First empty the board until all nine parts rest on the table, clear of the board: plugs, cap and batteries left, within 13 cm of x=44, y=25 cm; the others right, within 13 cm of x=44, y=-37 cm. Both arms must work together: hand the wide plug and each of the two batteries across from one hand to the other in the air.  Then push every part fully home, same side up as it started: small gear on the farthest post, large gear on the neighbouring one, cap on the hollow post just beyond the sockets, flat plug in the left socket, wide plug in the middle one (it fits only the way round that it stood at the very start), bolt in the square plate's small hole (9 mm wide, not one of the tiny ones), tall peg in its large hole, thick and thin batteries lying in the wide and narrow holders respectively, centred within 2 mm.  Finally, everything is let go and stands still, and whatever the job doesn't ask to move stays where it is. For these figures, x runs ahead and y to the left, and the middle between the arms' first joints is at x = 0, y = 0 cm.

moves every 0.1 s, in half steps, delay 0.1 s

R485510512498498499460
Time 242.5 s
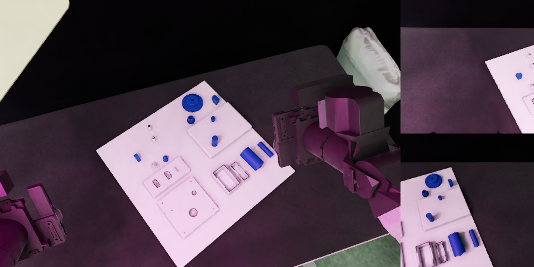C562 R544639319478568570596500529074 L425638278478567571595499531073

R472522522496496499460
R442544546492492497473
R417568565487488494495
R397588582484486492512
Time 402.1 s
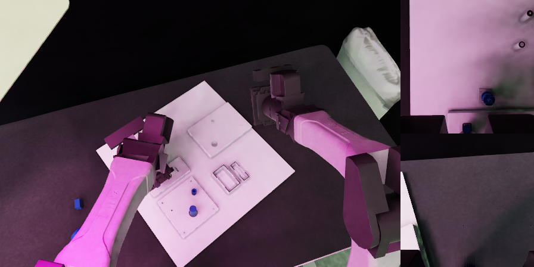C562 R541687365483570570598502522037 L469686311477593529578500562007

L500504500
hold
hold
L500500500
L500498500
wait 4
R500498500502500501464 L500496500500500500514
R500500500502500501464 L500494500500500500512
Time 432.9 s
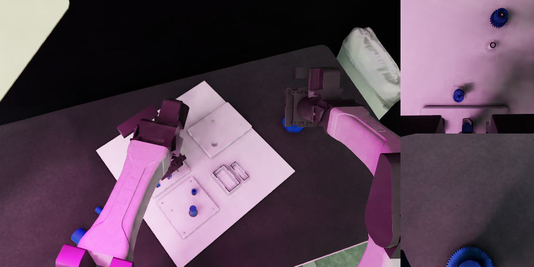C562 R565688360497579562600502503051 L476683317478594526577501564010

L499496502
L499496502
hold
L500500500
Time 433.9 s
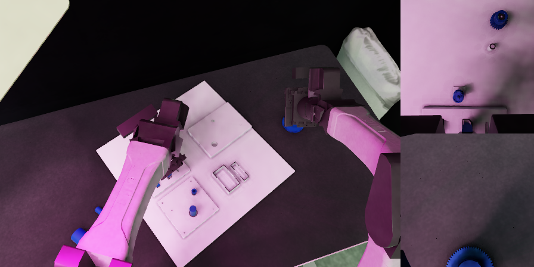C562 R565688360497579562600502503051 L476682317478594527576500565010

L500504500
hold
L500504500
L500504500
L501504498
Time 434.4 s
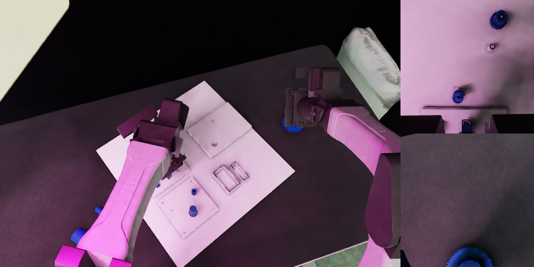C562 R565688360497579562600502503051 L476683317478594527576500565010

L498504499
L500504500
L500504500
L500506500
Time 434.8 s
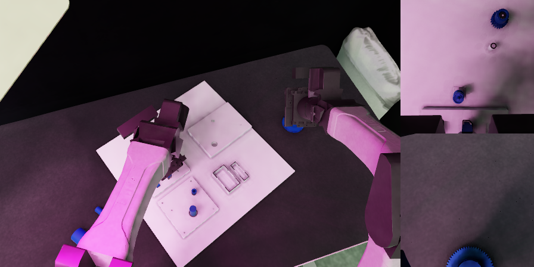C562 R565688360497579562600502503051 L476683317478594526576500565010

L500506500
L500504500
hold
hold
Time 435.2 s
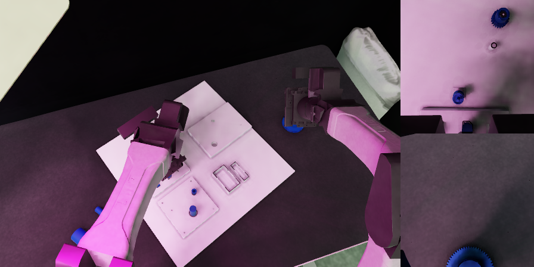C562 R565688360497579562600502503051 L476684317478594527576500565010

hold
L500504500
L500506500
L500508500
L499508497
L498506499
L499504497
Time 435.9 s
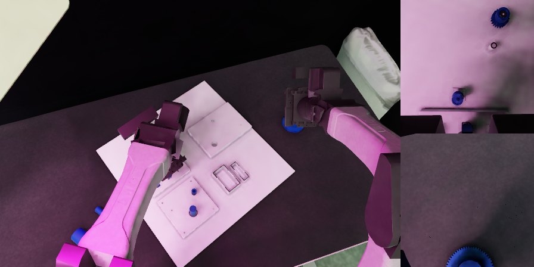C562 R565688360497579562600502503051 L476685317478594526576500565010

hold
hold
hold
hold
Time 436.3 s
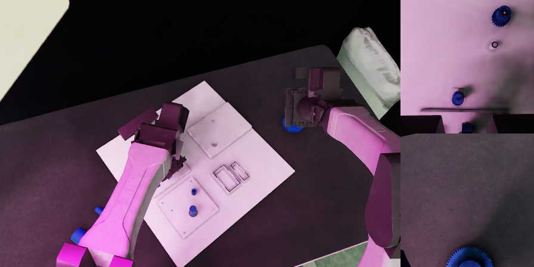C562 R565688360497579562600502503051 L476685317478594527576500565010

L500500500
L500502500
L500506500
L500508500
L500506500
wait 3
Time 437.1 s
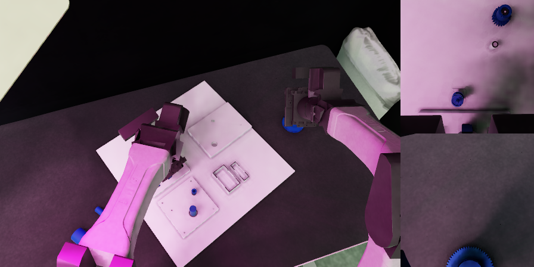C562 R565688360497579562600502503051 L476686317478594527576500565010

L500500500
L500498500
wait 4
R500500500500500500460 L500494500498500499524
R500500500500500500460 L500492500498500499524
R500500500500500500463 L500492500498500499522
R500500500500500500472 L500494500
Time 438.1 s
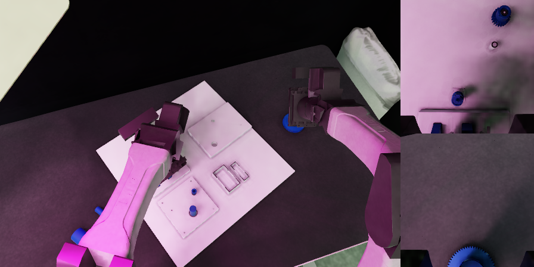C562 R565688360496579562600502503030 L476685317478594527576500565033

R500500500500500500472 L499476497
R500500500500500500472 L499454497
R500476500 L487420489
R500452500 L473400478
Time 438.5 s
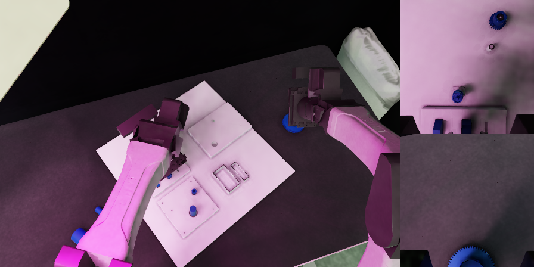C562 R565688360496579562600502503030 L476681318478594528576499565032

R460430493500492500490 L430418439497502501500
R420414488503484499490 L392432407
R370426473501472498490 L358454387497502503500
R336442466500466500490 L352466406
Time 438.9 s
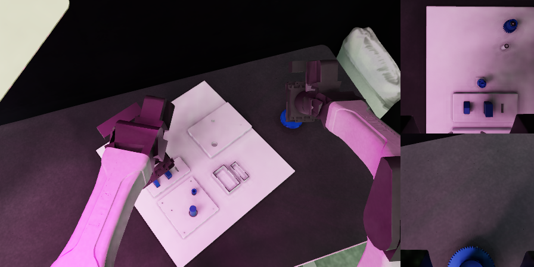C562 R559681361494579561600501508030 L467668306477594526577501564032

R329464462499466502490 L363482423508504501500
R336478460497468501490 L374490424506508500500
R345484465498470499490 L377492421506512500500
R345486471498470499490 L375486420506512500500
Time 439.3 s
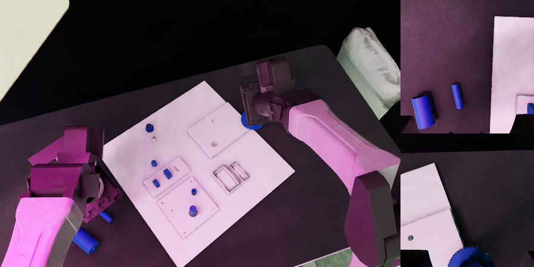C562 R526675355478578559595502532030 L440663287474593526575502567032

R344498473498470499490 L373484420508512501500
R346512468493470496490 L374484418506514502500
R358520463491472495490 L383490421504514501500
R364518465492472493490 L392492426502516501500
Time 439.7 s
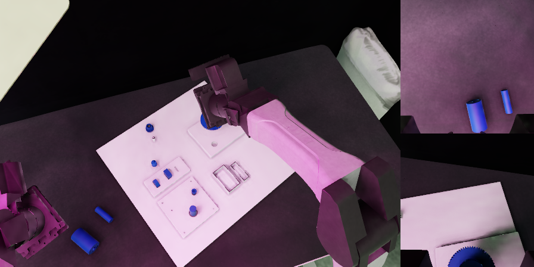C562 R498672352466576556587502550030 L418659272472592528574502568032

R380516468494476494490 L406496435502518501500
R391514472494478494490 L415498440503518499500
R408516473492480493490 L429502449503516499500
R418520473492480493490 L439504456503516499500
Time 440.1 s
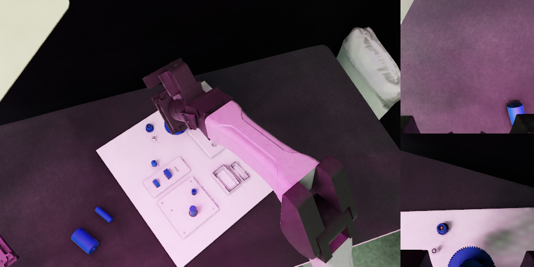C562 R476671349458575551579502561030 L402657260471591529575502567032

R435526474492482491490 L452508467501514498500
R446530473491484491490 L461510472501512496500
R466540476491488491490 L477516486501510496500
R484548478492490491490 L489522496503508497500
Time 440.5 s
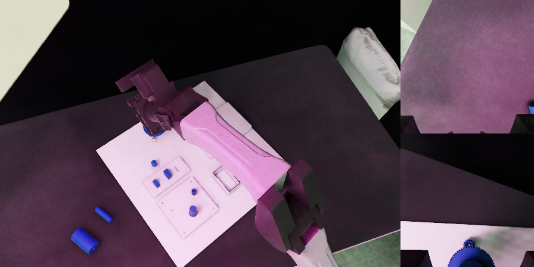C562 R464672348455575549574502567030 L394656254472591530576502564032

R503550480492494491490 L496522505501508496500
R507548485492496491490 L499518504501506496500
R504536489494496494490 L496510505
R500524494 L496510505
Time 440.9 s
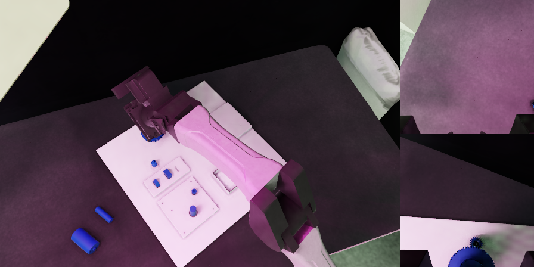C562 R465676346456577546574501567030 L394658254472591531578502562032

R500524494 L498510506
R500524494 L499510504
R500524494 L497510503
R500524494 L497512501
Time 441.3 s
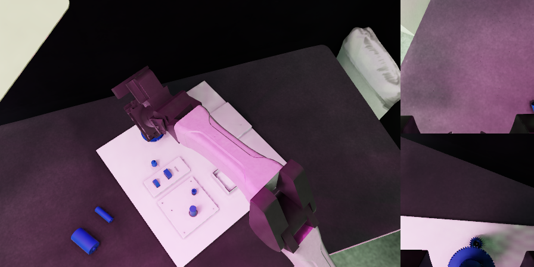C562 R465676346456577546574501568030 L394658254473591532579501562032

R500522494 L500510500
R502518494 L500510500
R501510496 L500508500
R501504496 L500506500
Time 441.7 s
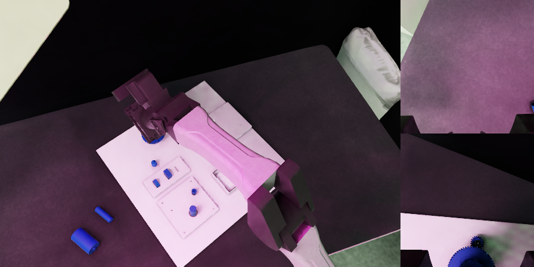C562 R465678346457578544573501569030 L394659254474591532579501562032

R501502496
R501502496
hold
hold
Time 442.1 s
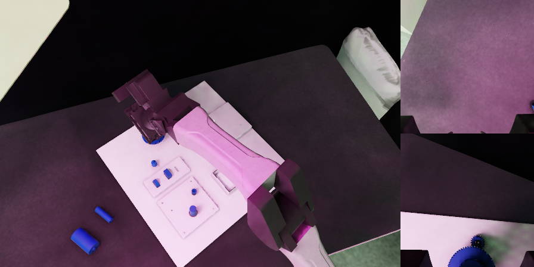C562 R465679346457579544573501569030 L394659254474591532579501562032

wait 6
R500498500499502502490
R501500498
R499500497499504504490
R496494501498506506490
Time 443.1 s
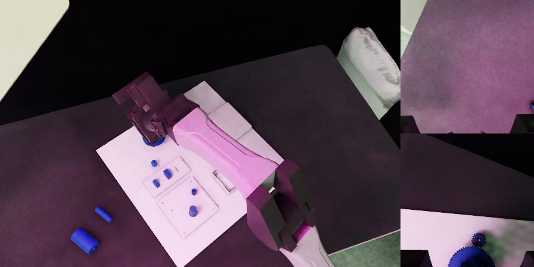C562 R465681345458580543572501569030 L394659254474591532579501562032

R492486504502506507490
R492486504502504507490
R494488504503504505490
R494488504501504504490
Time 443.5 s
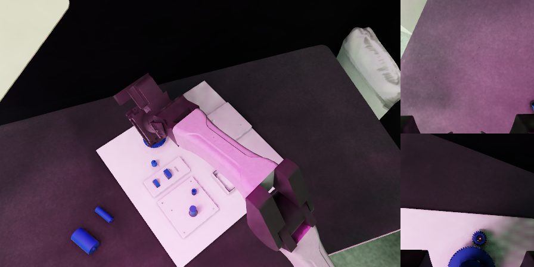C562 R465681345458580543573502568030 L394659254474591532579501562032

R495490503
R495490503
R497492503
R497492503
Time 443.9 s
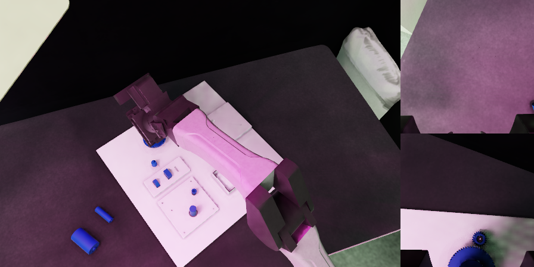C562 R465681345458580543574503568030 L394659254474591532579501562032

R497494503
R497494503
R497496503
R497496503
R497498503
R497498503
hold
R497498501
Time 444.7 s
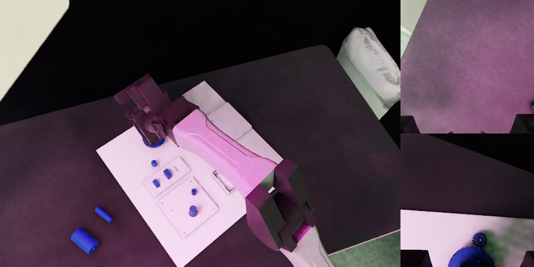C562 R465682345457579543574503567030 L394659254474591532579501562032

R497502501
R497504501
R499506502
R499504502
hold
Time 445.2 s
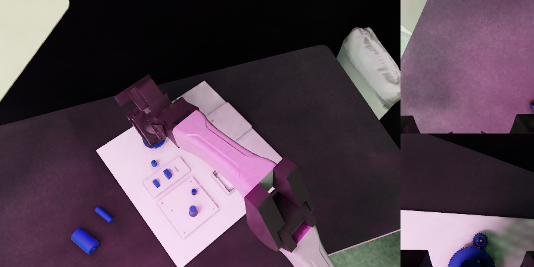C562 R465683345457579543574503567030 L394659254474591532579501562032

hold
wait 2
R500502500
R500504500
R499506502
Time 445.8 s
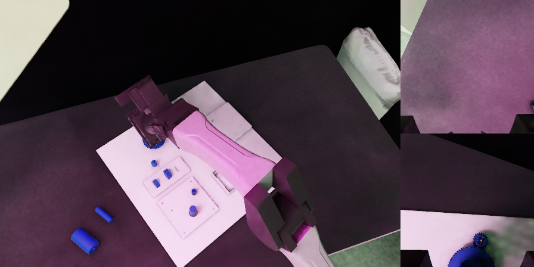C562 R464684345457579543574504567030 L394659254474591532579501562032

R499504502
R499504502
R499508502
R499508502
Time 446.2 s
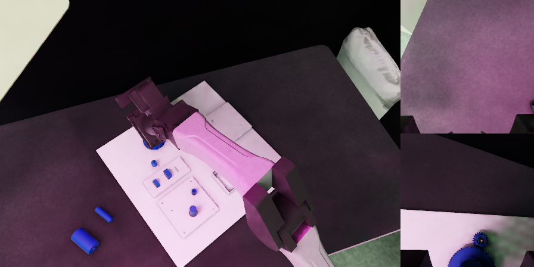C562 R464685345457579544574504567030 L394659254474591532579501562032

R499510502
R499506502
hold
hold
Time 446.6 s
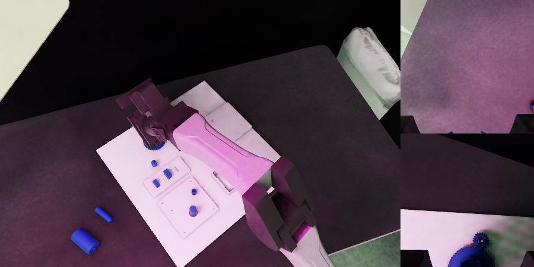C562 R464686345457579544574504567030 L394659254474591532579501562032

hold
hold
hold
R503504499
R503504499
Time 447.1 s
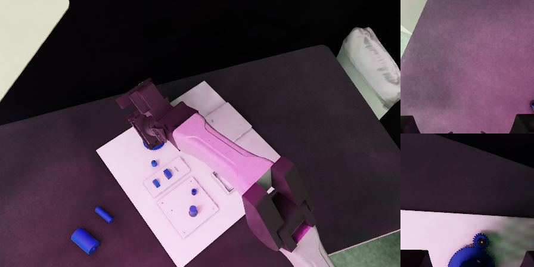C562 R464686345457579544574504567030 L394659254474591532579501562032

R503504499
R503504499
R503504499
R503504499
hold
R503500499
R503498499
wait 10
R503496499500500500524
R501492498500500500524
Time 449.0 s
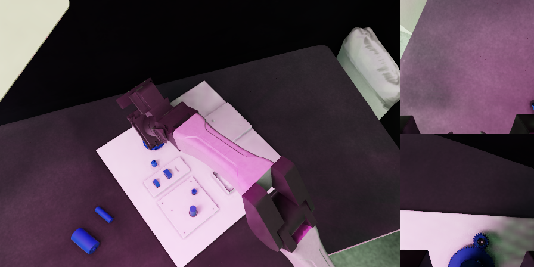C562 R464686345457578544574504567030 L394659254474591532579501562032

R501492498500500500524
R502492501500500500505
R503470503
R501448503
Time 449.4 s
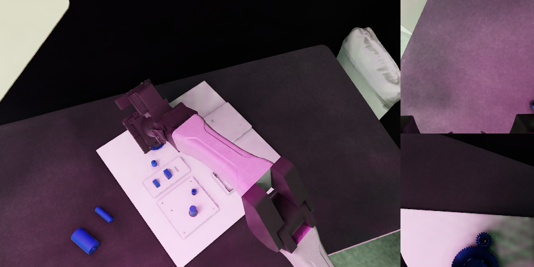C562 R464686344457579543574504567052 L394659254474591532579501562032

R493412489505498504500
R479384480510496508500
R464414431507492504500
R445430387506486502500
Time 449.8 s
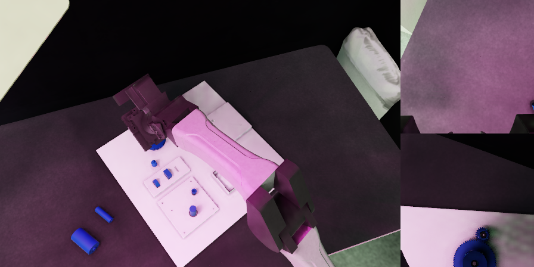C562 R465679341459581541574503568052 L394659254474591532579501562032

R428452356506484502500
R422478348502482501500
R431496365501486498500
R442504390503492499500
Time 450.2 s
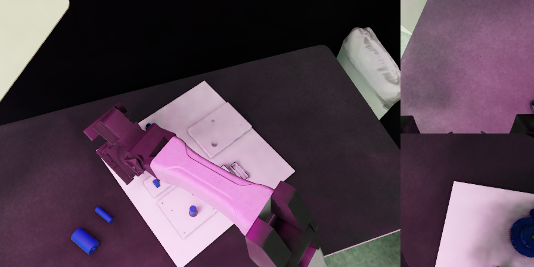C562 R453679313458584533564502577052 L394659254474591532579501562032

R451500408502496501500
R459500421502498501500
R463498433502498501500
R467502441502498501500
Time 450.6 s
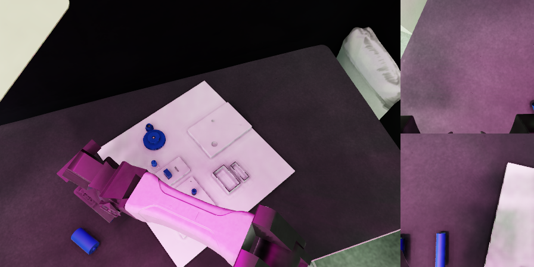C562 R446681297459586529560502580052 L394659254474591532579501562032

R472508453
R472512459502498501500
R479516480
R487522496
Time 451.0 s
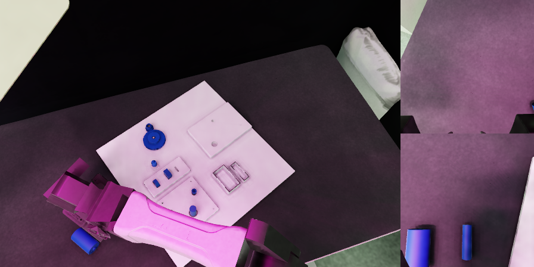C562 R443682289459587527558501582052 L394659254474591532579501562032

R489520507
R489516509
R491514509
R491514509
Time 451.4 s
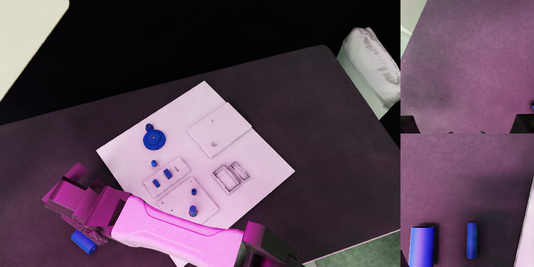C562 R443682288460587527558501581052 L394659254474591532579501562032

R491514509
R489514509
R489512509
R489508507
R492500506
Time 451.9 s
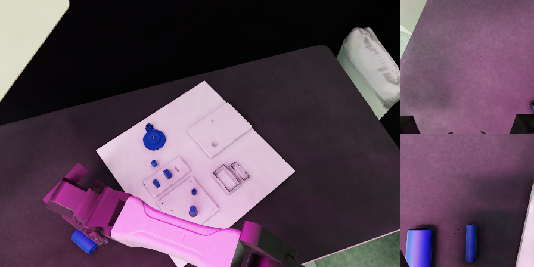C562 R443685289460587528559501581052 L394659254474591532579501562032

R495496503
R497496501
R498496499
R500496500
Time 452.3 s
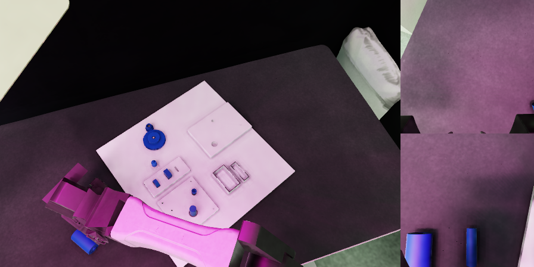C562 R442685289459586529559501581052 L394659254474591532579501562032

R500496500
R500496500
R500496500
R500496500
R500496500
R501496498
R501496498
R500496500500500500481
R502496501500500500481
R500496500500500500491
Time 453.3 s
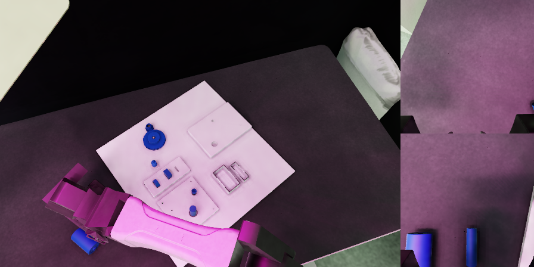C562 R442685289459586529559501581023 L394659254474591532579501562032

R500496500500500500510
hold
R500496500
R498496499
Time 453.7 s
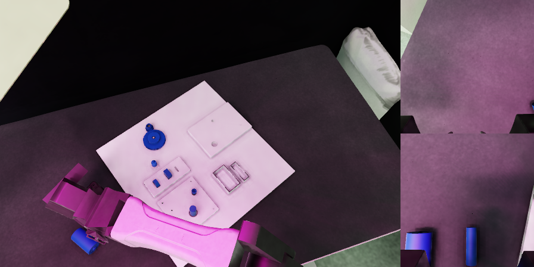C562 R442685289459587529559501581032 L394659254474591532579501562032

R497496501
R487502513
R475508523499502502500
R467520529
R474536527
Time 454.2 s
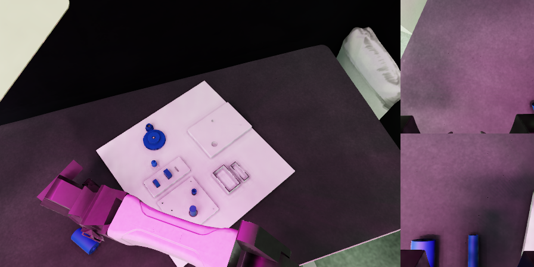C562 R437682291456584530559502581032 L394659254474591532579501562032

R496548520496502492500
R509548511496502492500
R513536504496502492500
R510528501
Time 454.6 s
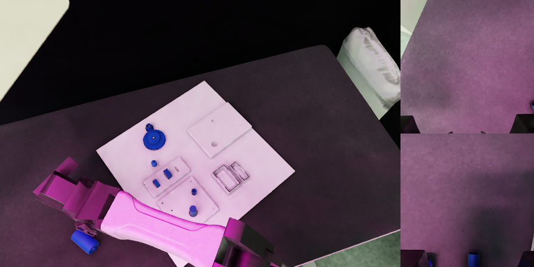C562 R435686294457585530559501580032 L394659254474591532579501562032

R510526501
R510526501
R510526501
R510526501
R510526501
R508524501
R506518502
R501506503
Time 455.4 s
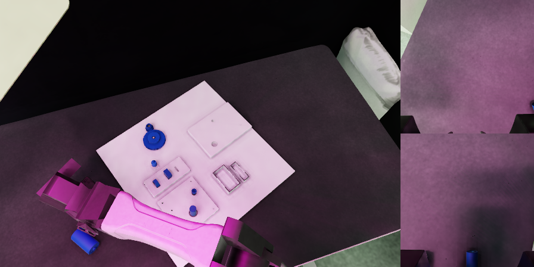C562 R437690294460587529560501580032 L394659254474591532579501562032

R497496501
R495492503
R494492500
R494492500
R494492500
R494492500
R496492501
R496492501
R496494501
R496494501501498503468
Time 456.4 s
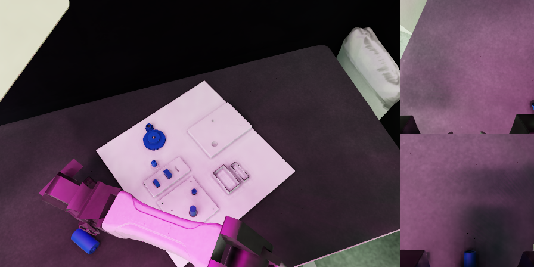C562 R437690294460587529560501580032 L394659254474591532579501562032

R497494501501498503468
R498494499499498502482
R500496500500500500490
R503496499500500500490
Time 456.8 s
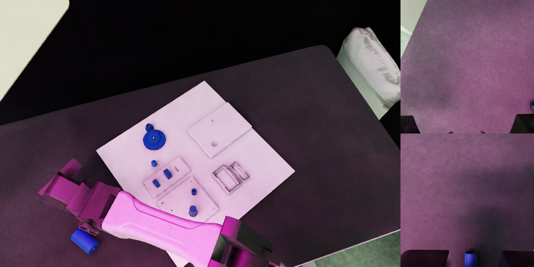C562 R436690294459586530560501580012 L394659254474591532579501562032

R502496501500500500490
R503496499
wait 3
R504474499
R504450499501500503490
R533412509503502505490
R558376522505506510490
R609382539505510510490
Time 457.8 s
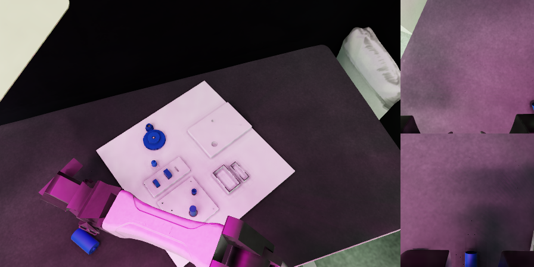C562 R440685294460587529560502580012 L394659254474591532579501562032

R644412556506514508490
R662464565503514503490
R659502568502512501490
R650518561502510501490
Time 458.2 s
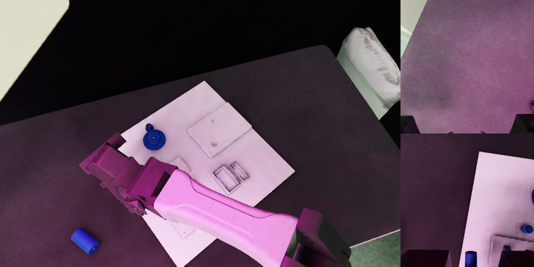C562 R464674301461586533568502573012 L394659254474591532579501562032

R646514555503508503490
R636498554506506506490
R626488559508504507490
R612486556508502507490
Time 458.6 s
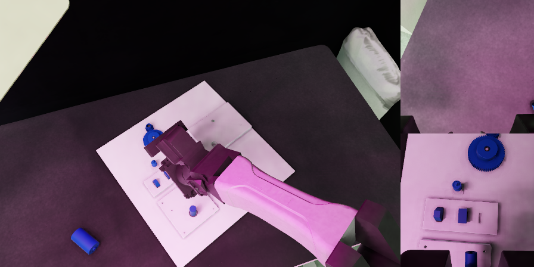C562 R495679311468588535576502565012 L394659254474591532579501562032

R604494549507502504490
R595502538
R587504531504498501490
R571504528504498501490
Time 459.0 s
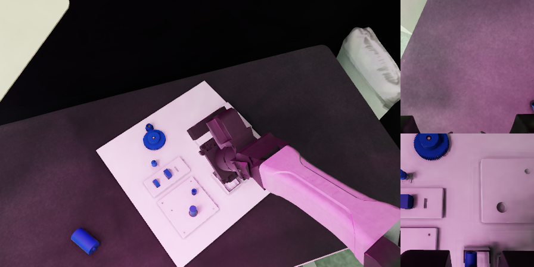C562 R511679317469588537579502561012 L394659254474591532579501562032

R561502525
R536510518506496502490
R518518510506494502490
R501518504504494501490
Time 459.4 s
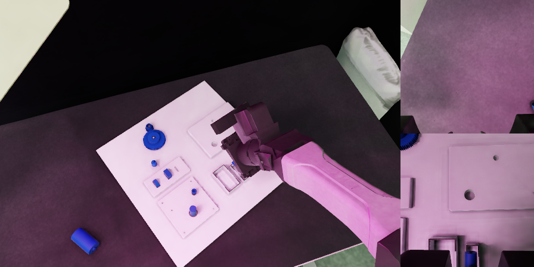C562 R522682321470588538580502560012 L394659254474591532579501562032

R494512504504494501490
R494506506504496501490
R496504507
R497506501
